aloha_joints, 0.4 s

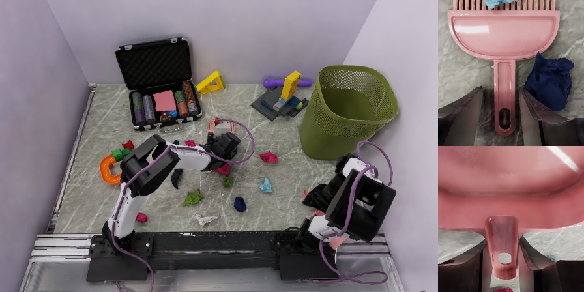R joints -33 81 37 -63 -2 112, 142 -348 30, -21 19 -96, -54 80 27, 25. L joints -50 122 71 4 -36 -31, 379 -24 19, 80 -6 -59, -8 -100 0, 42. Camera -180 9 947, 52 -3 -85, -2 -100 3
[-0.879, 2.137, 1.246, 0.078, -0.621, -0.542, 0.47, -0.572, 1.408, 0.651, -1.097, -0.039, 1.962, 0.29]

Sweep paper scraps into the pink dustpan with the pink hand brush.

[-0.895, 2.147, 1.215, 0.132, -0.654, -0.534, 0.00, -0.572, 1.408, 0.651, -1.097, -0.039, 1.962, 0.00]
